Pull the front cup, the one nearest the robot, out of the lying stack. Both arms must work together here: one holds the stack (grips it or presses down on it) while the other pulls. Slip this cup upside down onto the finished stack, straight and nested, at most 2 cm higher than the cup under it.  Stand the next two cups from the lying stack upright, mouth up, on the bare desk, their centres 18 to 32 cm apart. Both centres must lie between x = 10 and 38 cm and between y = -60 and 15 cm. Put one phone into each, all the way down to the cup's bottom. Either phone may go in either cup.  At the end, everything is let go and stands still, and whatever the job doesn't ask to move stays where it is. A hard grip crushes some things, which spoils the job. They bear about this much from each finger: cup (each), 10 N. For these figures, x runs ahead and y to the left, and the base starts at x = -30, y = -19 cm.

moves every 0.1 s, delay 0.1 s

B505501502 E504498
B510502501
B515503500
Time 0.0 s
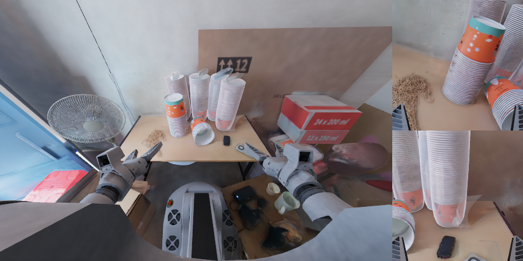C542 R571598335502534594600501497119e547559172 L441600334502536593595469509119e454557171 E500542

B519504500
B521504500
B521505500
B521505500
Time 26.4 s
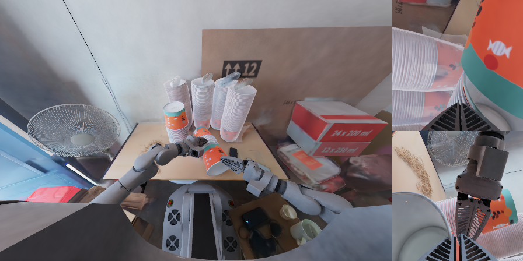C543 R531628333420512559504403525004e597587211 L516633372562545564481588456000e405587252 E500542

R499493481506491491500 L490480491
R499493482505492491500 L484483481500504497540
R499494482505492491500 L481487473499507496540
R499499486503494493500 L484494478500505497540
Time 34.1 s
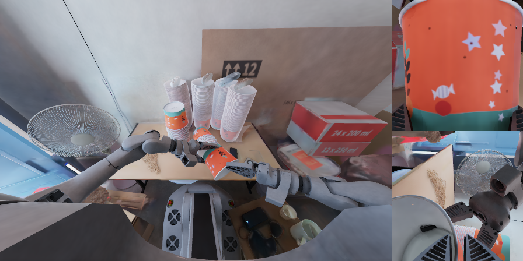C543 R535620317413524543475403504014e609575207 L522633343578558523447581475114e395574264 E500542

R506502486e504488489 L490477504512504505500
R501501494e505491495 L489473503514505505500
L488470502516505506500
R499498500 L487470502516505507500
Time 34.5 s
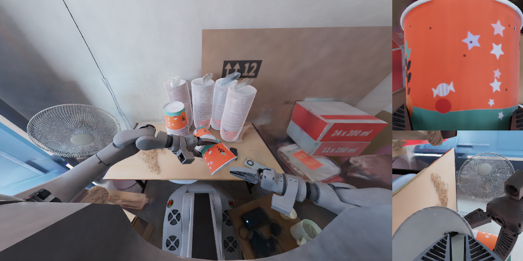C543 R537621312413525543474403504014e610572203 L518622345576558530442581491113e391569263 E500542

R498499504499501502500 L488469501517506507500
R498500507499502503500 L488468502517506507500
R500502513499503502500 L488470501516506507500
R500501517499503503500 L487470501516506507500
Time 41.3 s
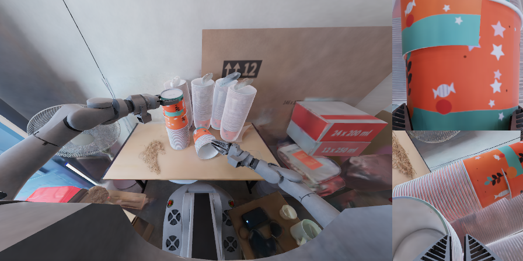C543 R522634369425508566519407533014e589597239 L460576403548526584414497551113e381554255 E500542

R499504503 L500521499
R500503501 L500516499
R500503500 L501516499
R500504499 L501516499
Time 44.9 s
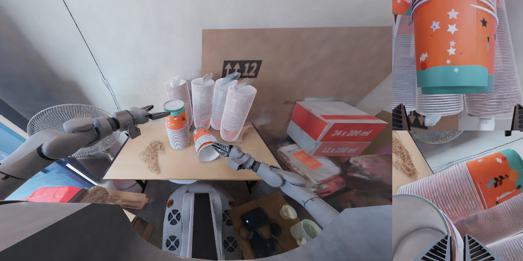C543 R523635365425509566518407532014e590596236 L449583386548525584414497550119e380551233 E500542

R499501504 L494500481
R499500504 L496502483
R498499502 L499504490
R497499502 L499504491
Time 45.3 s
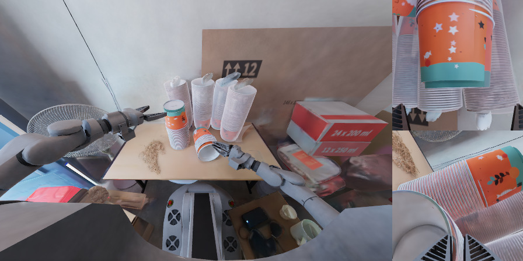C543 R524635366426509566518407533014e590596237 L446581380548525584413497550119e380550226 E500542

R497500502 L498500492
R498500502 L498500492
R498499502 L499502493
R497499502 L499502493
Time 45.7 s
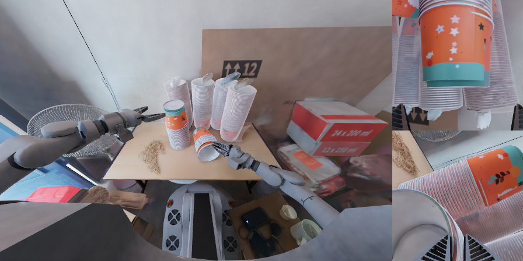C543 R524636367426509566518407533014e590597237 L445581378548526584413498550119e380550223 E500542

R497499502 L499501493
R498500502 L499501494
L499502495
L500503497
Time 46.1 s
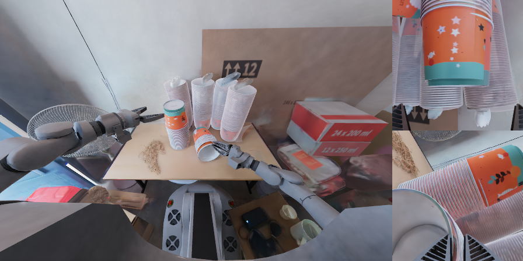C543 R523636367426509566518407533014e589597238 L444580376548526584413498550119e381550221 E500542

L501503498
R499499501500499501492 L501502499
R499499501500499501492 L501502499
L501502499
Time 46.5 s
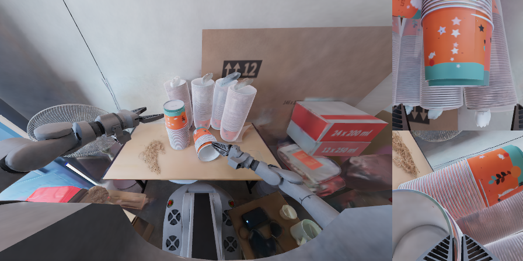C543 R523636368425509566518407533006e589597238 L444580375548526584413498550119e381550220 E500542

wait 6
R501500498
R502500497
R502500496
R501500495
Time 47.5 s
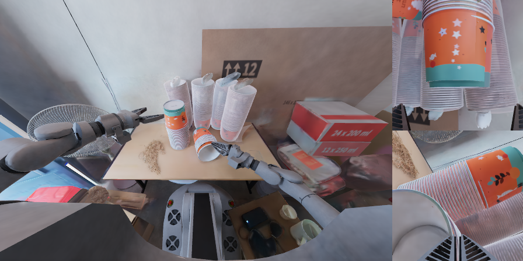C543 R523636367425509565518407533004e589597239 L444581375548526584414498550119e381550220 E500542

R502500497
R502500499
R502500500500501500516
R502501499500501500516
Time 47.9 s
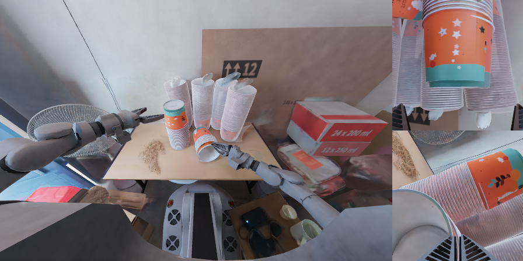C543 R523636366424508565518407533006e590597238 L444581375548526584414498550119e381550220 E500542

R502502499500501500510
R500503499
R499503501
R498504503
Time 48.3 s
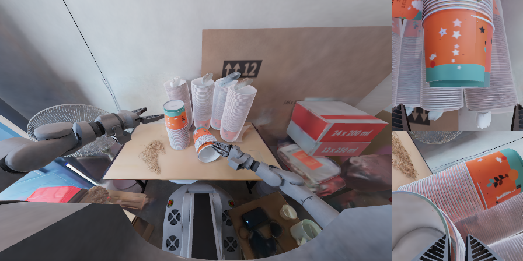C543 R523635366425508566519407532018e589597238 L444581375548526584414498550119e381550220 E500542

R496503504
R495501505
R496501503500500499496
R498501501
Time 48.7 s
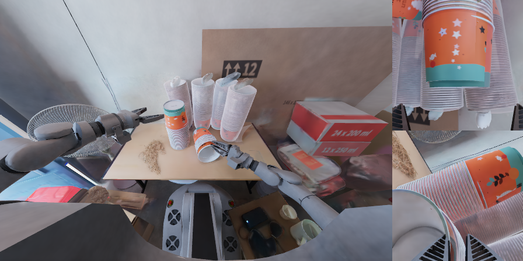C543 R522636367425508566519407532018e589597238 L444581375548526584414498550119e381550220 E500542

hold
hold
R500501500499500499491
R500501500499500499491
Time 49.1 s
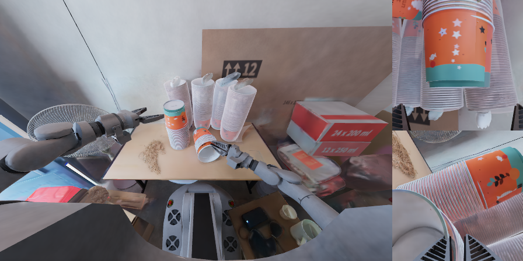C543 R522636367425508566518407533011e589597238 L444581375548526584414498550119e381550220 E500542

hold
hold
hold
hold
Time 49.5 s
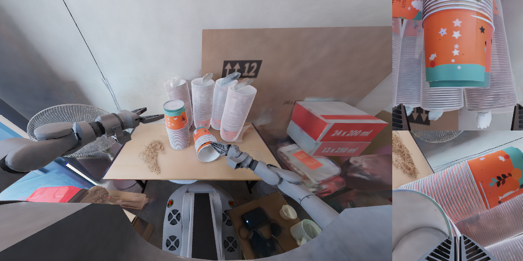C543 R521636367425509566518407533004e589597237 L444581375548526584414498550119e381550220 E500542

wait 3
R502499493
R504498487
R505499478
R506499474
R506499471
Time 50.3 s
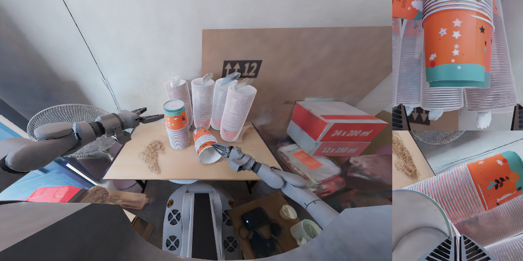C543 R523634362425509566517407533004e591596232 L444581375548526584414498550119e381550220 E500542

R507499469
R507499468
R507500468
R506500468
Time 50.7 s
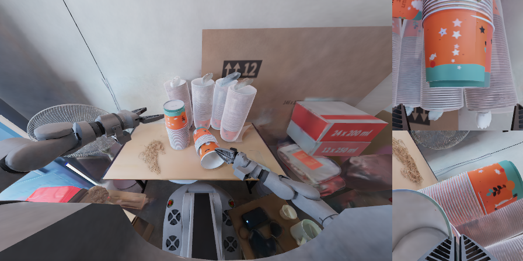C543 R527633351426509566518407533004e594593222 L444581375548526584414498550119e381550220 E500542

R505500468
R501500473496499501500
R499499478493499503500
R496497487489499505500
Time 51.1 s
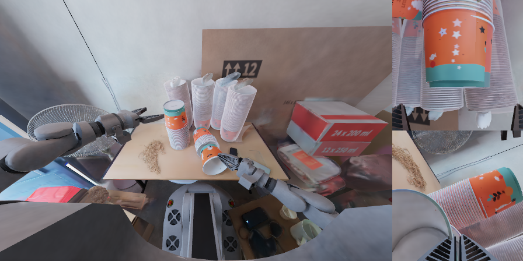C543 R529632342426510566519409536004e596589214 L444581375548526584414498550119e381550220 E500542

R494497493486500505500
R492496498484500505500
R491495499483500506500
R490495500483500506500
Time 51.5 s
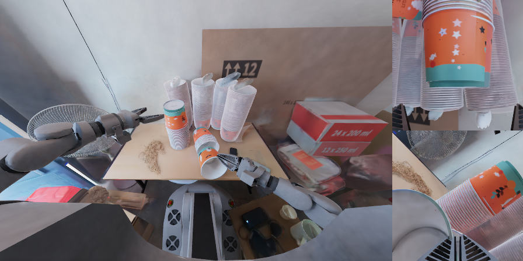C543 R527629340425516564527420553004e599586211 L444581375548526584414498550119e381550220 E500542

R489496500483499506500
R489496500483499506500
R490496501483500506500
R490494502483500506500
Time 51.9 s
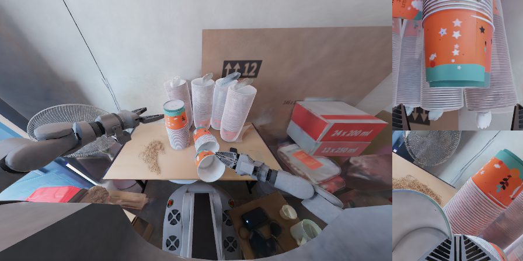C543 R524627340423524559534438571004e603583211 L444581375548526584414498550119e381550220 E500542

R490494503483500506500
R490493504484500506500
R491492505484500506500
R492492505484500506500
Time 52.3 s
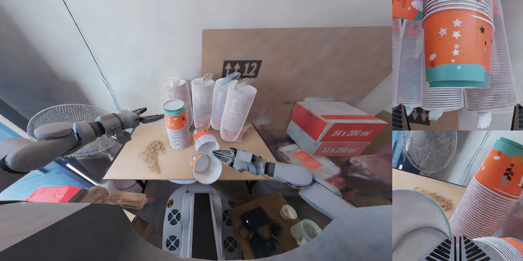C543 R520625341420530552540461583004e605583214 L444581375548526584414498550119e381550220 E500542

R492491506484500505500
R492491506484500505500
R492491507484500505500
R488495510486499503500
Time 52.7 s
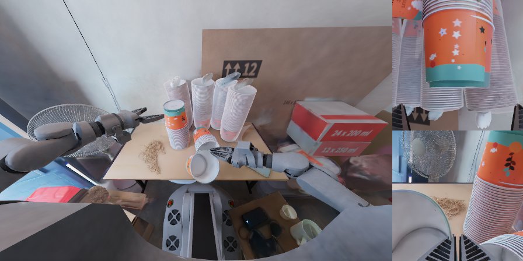C543 R516622342418535544543487589004e607583221 L444581375548526584414498550119e381550220 E500542

R484498513487498500500
R478502518490496495500
R474505523492494491500
R483499520497495494500
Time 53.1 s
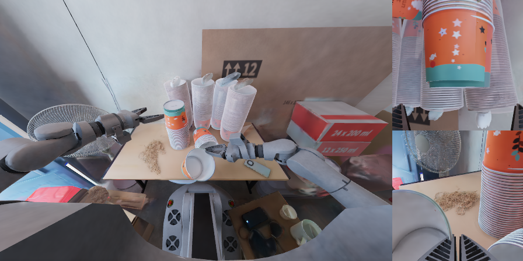C543 R508625344417545533539504592004e607586236 L444581375548526584414498550119e381550220 E500542

R485498524499495493500
R478508521497494491500
R480503527499495491500
R479501530499494491500
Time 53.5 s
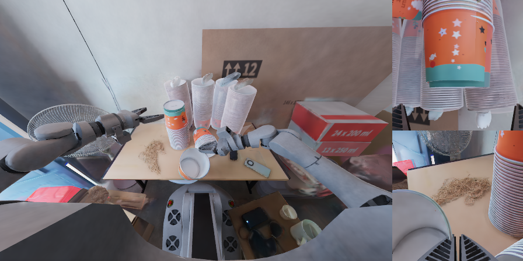C543 R500629350420555523531506595004e604587255 L444581375548526584414498550119e381550220 E500542

R475506528497493489500
R478501529499495491500
R477499530499494491500
R474506527497493489500
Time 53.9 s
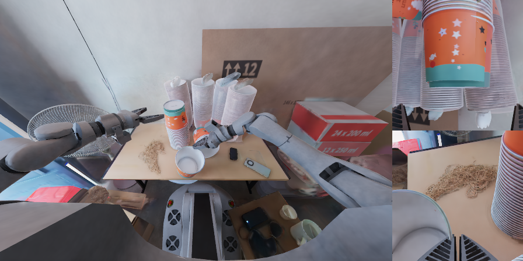C543 R492634356426567512523509597004e595585275 L444581375548526584414498550119e381550220 E500542

R477500528499494491500
R478498527499495493500
R480502521498495493500
R482501520499496493500
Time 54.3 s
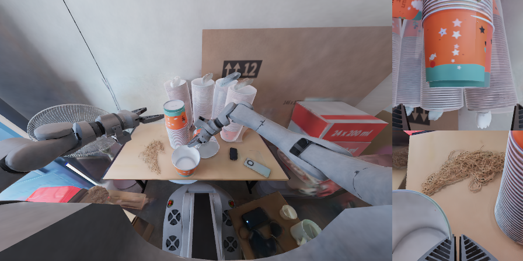C543 R483638363434575501516512598004e583579292 L444581375548526584414498550119e381550220 E500542

R485500517500496494500
R491498512501498497500
R492498510501498498500
R493502509500498497500e489486514
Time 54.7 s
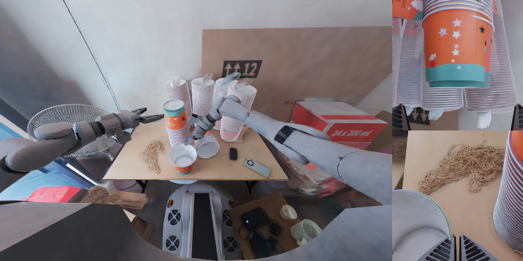C543 R478639367439579497513513598004e574574301 L444581375548526584414498550119e381550220 E500542

R492501509500497497500e489484515
R494496511501498498500
R494497508501499498500
R494500505500498498500
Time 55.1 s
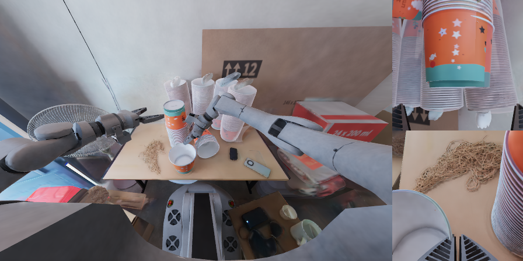C543 R476640370442581495511514598004e570570305 L444581375548526584414498550119e381550220 E500542

R494501505
R495500507501498498500
R497500505e496490507
R499498504e500492506
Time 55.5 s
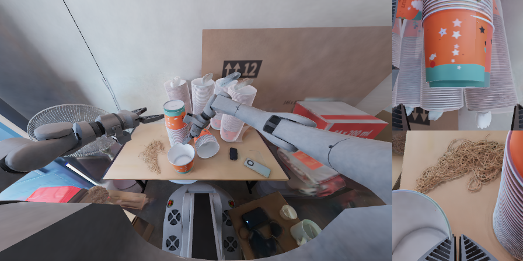C543 R474641370444582493510515598004e566568307 L444581375548526584414498550119e381550220 E500542

R500496506
R501498505
R500499503
R500499502
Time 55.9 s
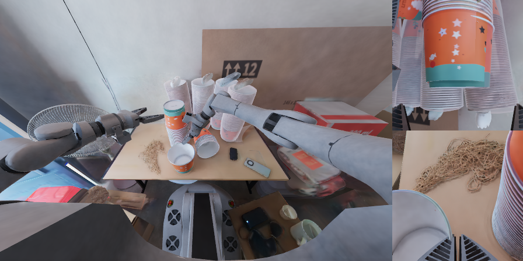C543 R474641371444583493509515598004e566566308 L444581375548526584414498550119e381550220 E500542

hold
hold
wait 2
R500504500
R500508500
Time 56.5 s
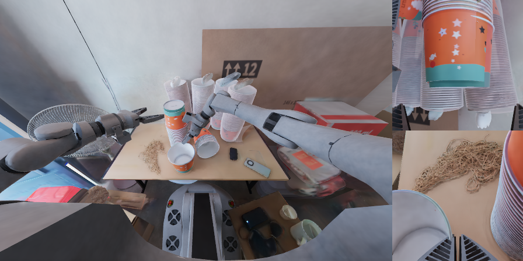C543 R474640371444583493509514599004e566566308 L444581375548526584414498550119e381550220 E500542

R500511500499500501500
R500512498
R500511497499500501500
R499509497
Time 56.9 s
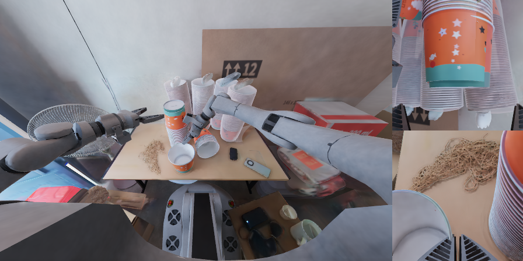C543 R474643372443582494509514599004e565567307 L444581375548526584414498550119e381550220 E500542

R500509498499500501500
R500509498e504501499
R500509497500500501500e505501499
R500503500500501501512
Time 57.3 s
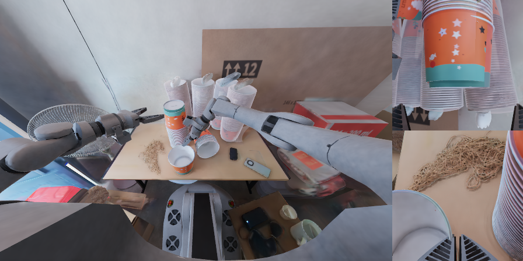C543 R474647371443582493508514599004e565568307 L444581375548526584414498550119e381550220 E500542

R501501500499501501512
R500501498499500501508
R500501497
R500501497
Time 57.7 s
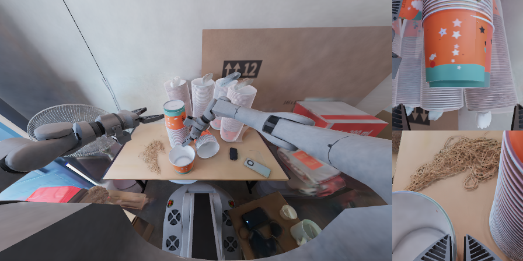C543 R474647372442581494508513599014e566568307 L444581375548526584414498550119e381550220 E500542

R499501497
R499501497
R500501498
hold
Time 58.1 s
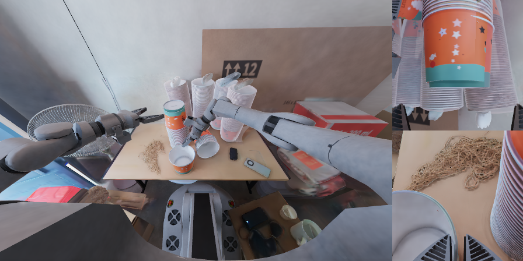C543 R474647372442581494509514599014e566568307 L444581375548526584414498550119e381550220 E500542

hold
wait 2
R500491500
R500481500
R504474501501499499500
